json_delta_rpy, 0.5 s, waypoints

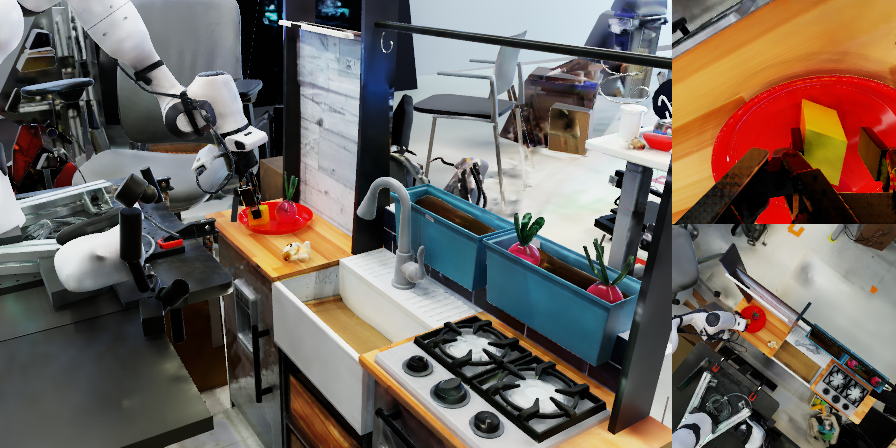R 577 218 138, 22 -10 -97, 41 91 0, 45. Camera 48 -1166 735, 44 81 -39, 88 -48 0

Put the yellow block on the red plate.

{"arm": {"position": {"x": -9.2, "y": 2.1, "z": 28.6}, "rotation": {"roll": -0.1, "pitch": 0.3, "yaw": 0.2}, "grip": 0.53}}
